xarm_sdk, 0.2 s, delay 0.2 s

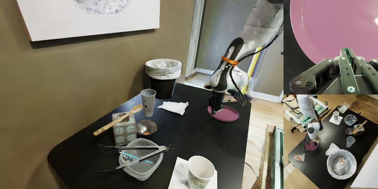R 377 -294 15, 0 0 -100, -79 61 0, 8. Camera 224 581 567, 60 -65 -47, -75 -66 -3
arm.set_servo_cartesian([376.7, -293.6, 15.3, 180.0, 0.2, -127.6])
arm.set_gripper_position(78)

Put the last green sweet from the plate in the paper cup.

arm.set_servo_cartesian([374.5, -294.0, 44.1, 180.0, 0.2, -127.5])
arm.set_gripper_position(71)
